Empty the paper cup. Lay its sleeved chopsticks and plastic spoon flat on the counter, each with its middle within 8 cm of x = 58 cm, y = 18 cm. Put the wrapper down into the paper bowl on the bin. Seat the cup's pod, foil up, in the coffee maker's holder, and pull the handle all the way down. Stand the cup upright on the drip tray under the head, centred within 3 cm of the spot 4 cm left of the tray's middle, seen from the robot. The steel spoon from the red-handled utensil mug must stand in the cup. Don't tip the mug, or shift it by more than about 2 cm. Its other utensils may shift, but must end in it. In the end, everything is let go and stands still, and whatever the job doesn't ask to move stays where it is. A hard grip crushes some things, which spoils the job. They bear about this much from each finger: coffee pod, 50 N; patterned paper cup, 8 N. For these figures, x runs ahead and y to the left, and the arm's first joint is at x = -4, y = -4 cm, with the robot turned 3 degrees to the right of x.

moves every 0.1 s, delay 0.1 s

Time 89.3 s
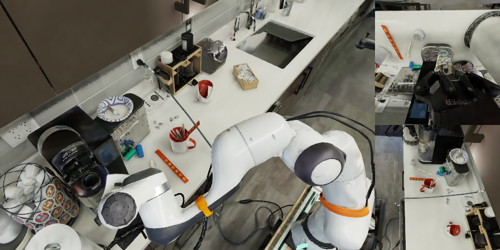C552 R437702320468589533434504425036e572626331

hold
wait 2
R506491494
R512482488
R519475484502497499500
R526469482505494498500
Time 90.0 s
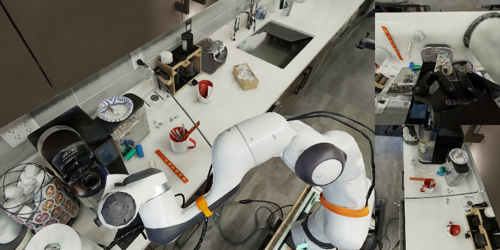C552 R437701318468589532434503425040e573625331

R529481488512486494530
R530495496518479491530
R529512504523472487527
R526521510527467485517
R524525513529465483508
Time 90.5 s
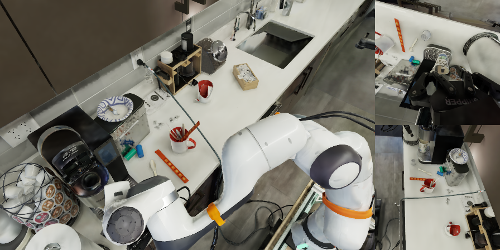C552 R444697313469588537453520414067e577621328

R523525514530464482500
R523523513531464481500
R522521513531464480500
R521520512531465479500
R520519511531465477500
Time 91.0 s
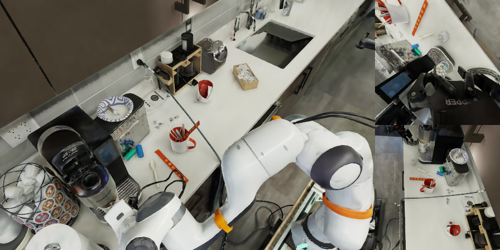C552 R452710317470579553509558419070e577621327

R519519510530466476500
R518520509530467475500
R517521508530468474500
R516523507529468473500
R515525506528470471500
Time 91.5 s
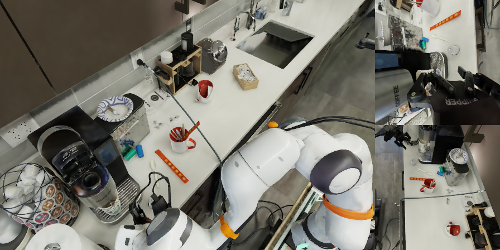C552 R459719321471568568558569456070e575622325

R514525506528471470500
R513525505528472469500
R512526504528472469500
R511526503527473468500
R511526503527475467500e485513487
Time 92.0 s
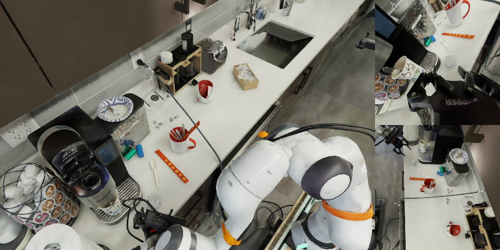C552 R466729324472555579590543502070e570626322

R510524503525478469500e485513487
R508521502523480471500
R505515499518484478500
R502511499513487483500
R499505498508491491500
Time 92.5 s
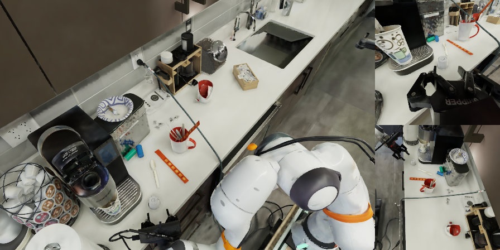C552 R470737326473544586596507527070e566630319

R497502497505494496500
R496499497503495500500
R496499496502496501500
R495499495501496502500
R496500495501496502500
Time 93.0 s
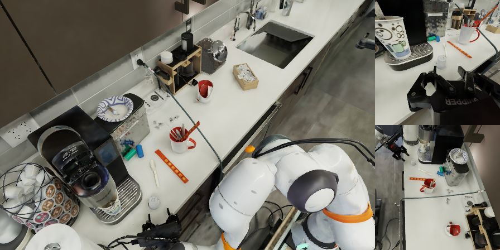C552 R471738327473542587595498531070e565631318

R497501496501497502500
R499502497
R500502498
hold
hold
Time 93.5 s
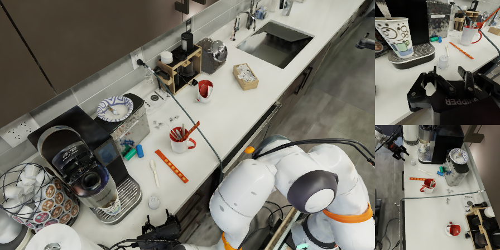C552 R470738326470540587594498534070e565631318

hold
hold
hold
hold
hold
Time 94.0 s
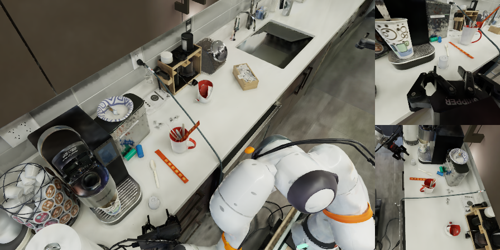C552 R470738326470540587594500533070e565631318

R496505509
R492509519
R487515531
R483521539
R482521537
R483519531
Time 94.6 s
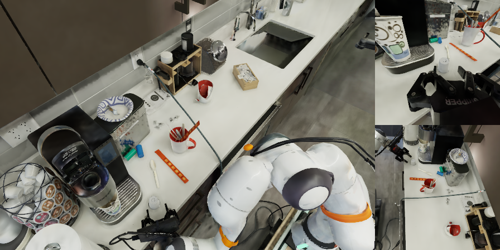C552 R468741333469539587594499534070e564633321

R486513518
R489508508
R491504501
R493502500
R493502500
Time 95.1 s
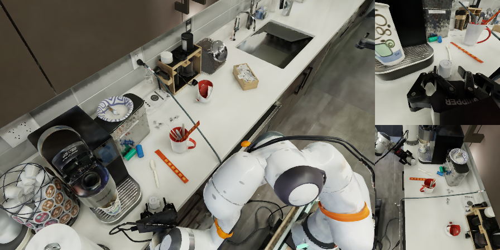C552 R465744339470539587594500533070e562635324

R494502500
R496502501499500499460
R498502501499500499460
R499501501500500499460
R500500500500500499460
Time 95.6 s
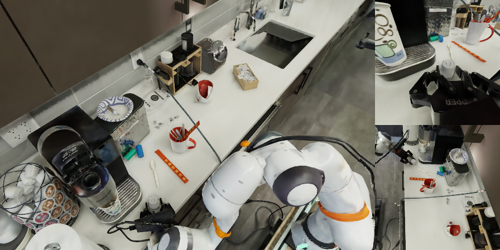C552 R463745339469541586594501533046e562636324

R501499500500500499460
R501499499500500499464
R501499499500500499465
R501499500500500500465
R501499500500500500465
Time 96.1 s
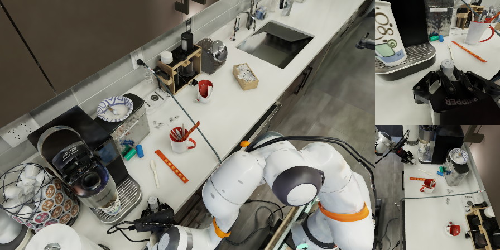C552 R463745339469541586594500533035e562635324

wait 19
R502499499492500497490
R503497499484500494490
R504493499472500490490
R506489500464499487490
R508489500458499486490
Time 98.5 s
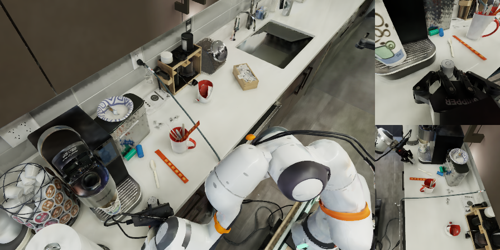C552 R463745338474557578595500532035e566632327

R510490499457498486490
R513494497457498486490
R514498494456498485490
R514502491456498485490
R512502490455498486490e511519549
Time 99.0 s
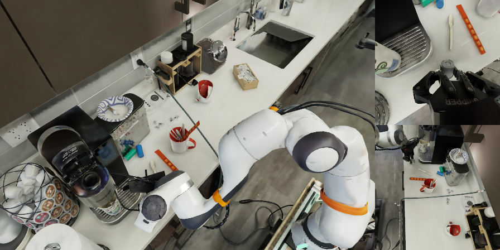C552 R468741338489593534595499531035e578625341

R505503489459498488490e504527548
R501505490463497490490
R499509491473497492490
R498511491481497494490
R497509491488498496490
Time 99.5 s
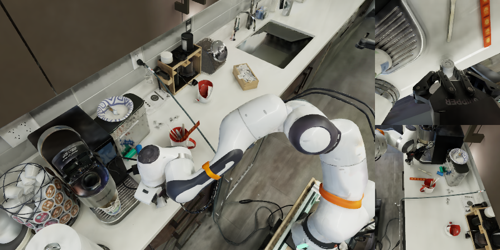C552 R472743337502600492595501532035e581630353

R497504492492498496490
R498499494494498497490
R500500496495498497490
R500499498496498497535
R501499499496498497535
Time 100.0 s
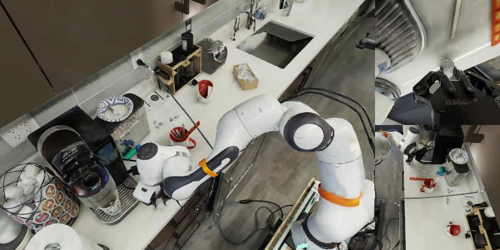C552 R471744335503599488595501532035e580633356

R500500500497499498535
R500500501497499499527
R500500501499500499517
R500500501500500500508
hold
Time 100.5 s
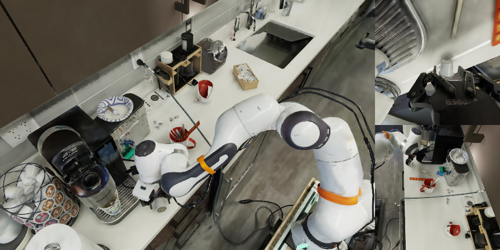C552 R471744335505599484594500533070e579635358

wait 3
R501500502
R501500502
R501500502
R501500502
R501500502
R501500501
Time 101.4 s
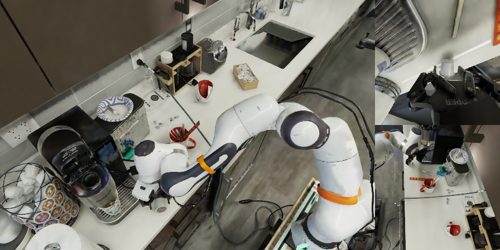C552 R471744334505599484594501534070e579635358

hold
hold
hold
hold
hold
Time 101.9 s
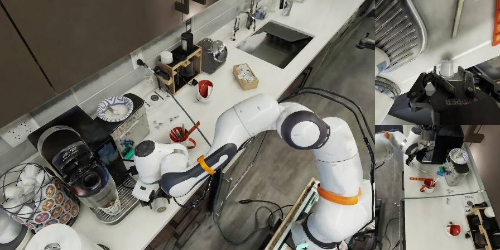C552 R471744334505599485594500534070e579635358

hold
hold
hold
hold
hold
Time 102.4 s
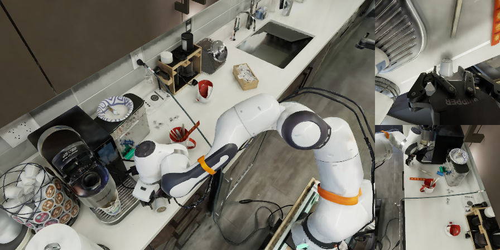C552 R472744335505599485594500534070e579635358

hold
hold
hold
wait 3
R501497497508500502500
R503495494516500505500
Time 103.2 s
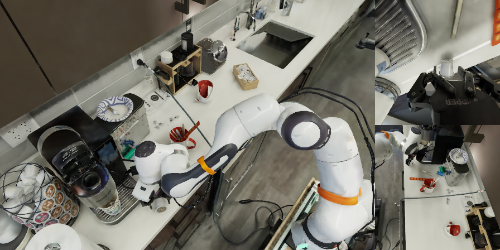C552 R471744335504599486594501533070e579633355

R506491488529500509500
R510486483539500512500
R513482483543500513500
R514479484543500514500
R512481491534500512500
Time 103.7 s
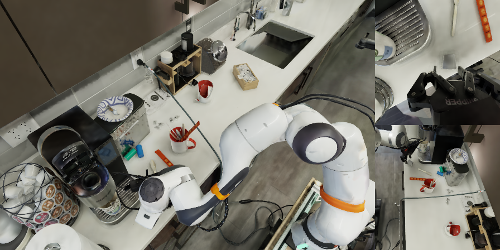C552 R472741328490595529594500534070e580625342

R510485497526501509500
R509491506516502505500
R506496509509502502500
R505499509505502500500
R504501507503502499500
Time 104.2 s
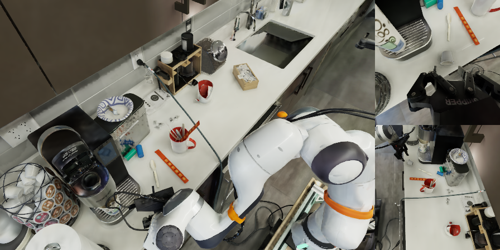C552 R473737326481586547594502534070e581619331

R504502504502501499500
R504502502
R503501501
R502501500
hold
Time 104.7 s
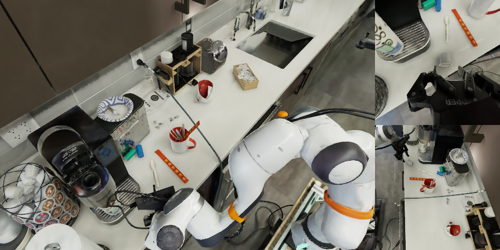C552 R474738328482585549594501533070e581619330

hold
R499500498
hold
hold
hold
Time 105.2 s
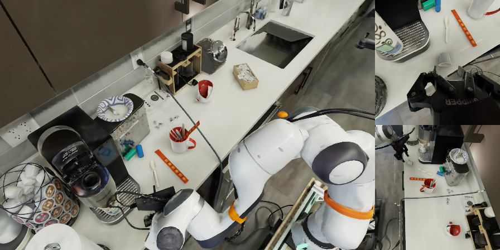C552 R474737327482585549594500533070e581619330

hold
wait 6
R499502499
R499502499
hold
hold
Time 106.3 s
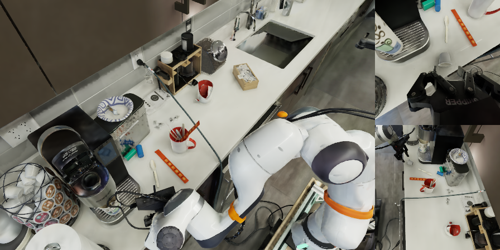C552 R474738327482585549594500533070e581619331

hold
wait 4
R498508505
R496516510
R494522513500499499500
R494524514
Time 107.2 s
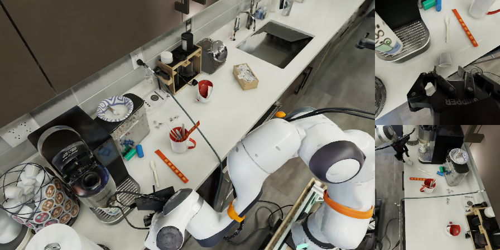C552 R474740329482585550594500534070e580620332

R494518510
R495511505
R496505501
R497501500
hold
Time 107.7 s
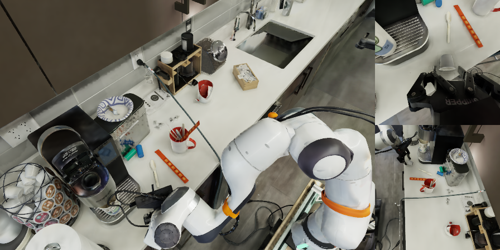C552 R473745331483585549594499534070e577623335

hold
R499500500500500501460
R499500499500500501460
R500499499500500501460
R500499499500500501460
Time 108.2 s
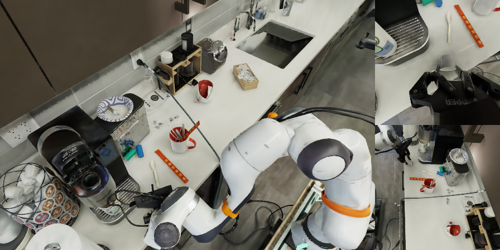C552 R472745331483586549594499534046e577623334

R501498500500500501460
R501498501500500500460
R502498501501500500460
R502498501501500500460
R502498501
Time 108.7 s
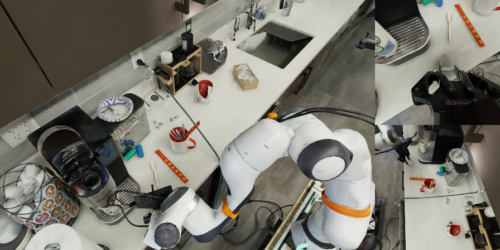C552 R472745331482586549594500534044e577623334

R502498501
R502499501
R502499501
R502500500
R503500500
R502500500
R502500501
hold
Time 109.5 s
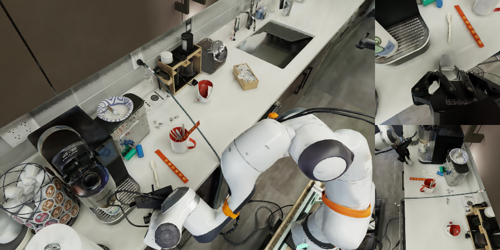C552 R472745331482585549594500534044e577623334

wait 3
R501487500
R501474499
R501451497498507506490
R503434493496514510490
R504430491494524518490
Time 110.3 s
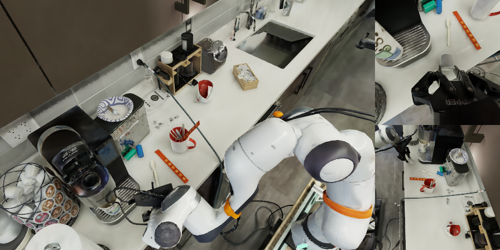C552 R470735331480585550595505529044e582619331

R504434491492531524490
R505443490490535528490
R504451490488537530490
R502455490486537531490
R501456490485537531490
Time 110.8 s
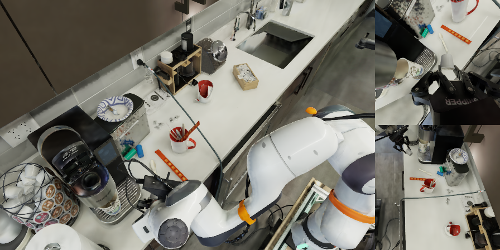C552 R469711328472581552590541486044e594610322

R499456490484537532490
R497456490483537532490
R494457489482536532490
R493458488481535532490
R489459488480534532490
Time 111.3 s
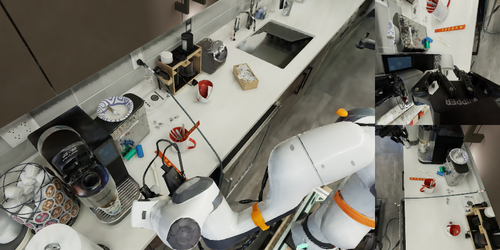C552 R468696325463577552555563445044e602607315

R486459488479534532490
R482460487478534532490
R478460487477533533490
R473462486476532533490
R469463486475531532490
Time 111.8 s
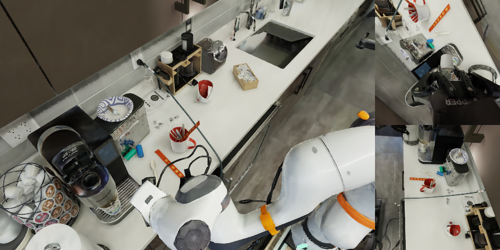C552 R463678321453571553490555417044e607605311

R463464488475531532490
R459465490475530532490
R448470497475528529490
R440476504476526526490
R433486516481519518490
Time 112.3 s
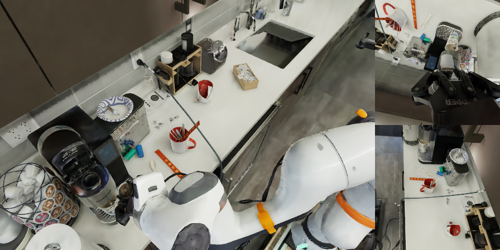C552 R451662318443563553443516419044e602607313

R428496525485513511490e432531536
R428505531490507504490e430537533
R429510534493504500490
R440513528495502498490
R451513522497501497490
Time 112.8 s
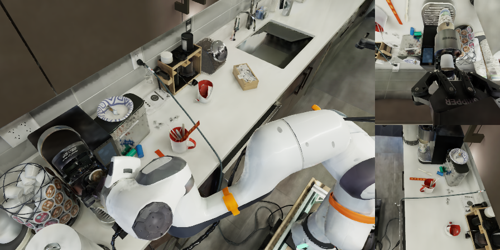C552 R432658326440561552434499425044e588613321

R466512515498500496490
R478510510499500495490
R487509508500500495490
R491508507500500495490
R493509507501500495490
